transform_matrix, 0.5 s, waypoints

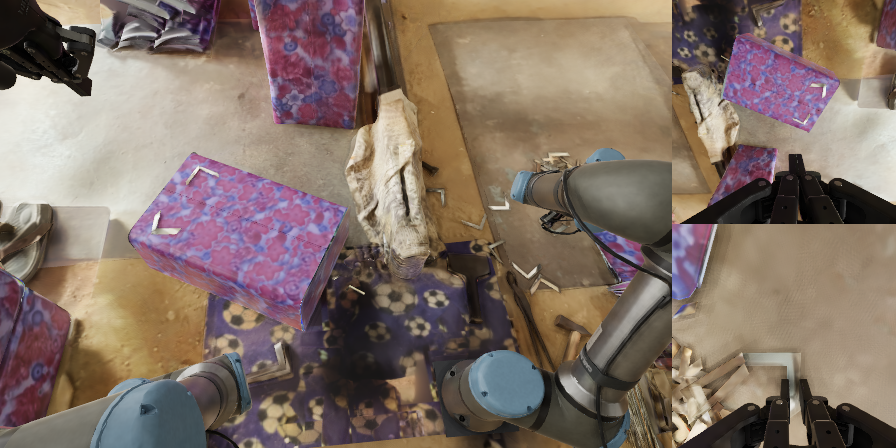R 454 -694 13, 0 0 -100, -46 89 0, 13. L 320 250 734, 31 -4 -95, 6 100 -3, 0. Camera -84 -31 1069, 49 -3 -87, -7 -100 -1
right matrix: -0.886 -0.464 0.002 0.454 -0.464 0.886 -0.004 -0.694 0.000 -0.004 -1.000 0.013; gripper: 0.013
left matrix: -0.950 0.056 0.306 0.320 0.045 0.998 -0.045 0.250 -0.308 -0.029 -0.951 0.734; gripper: 0.000

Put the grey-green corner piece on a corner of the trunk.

right matrix: -0.882 -0.471 0.003 0.454 -0.471 0.882 -0.004 -0.694 -0.001 -0.005 -1.000 0.018; gripper: 0.000
left matrix: -0.949 0.058 0.310 0.320 0.047 0.998 -0.043 0.250 -0.312 -0.026 -0.950 0.734
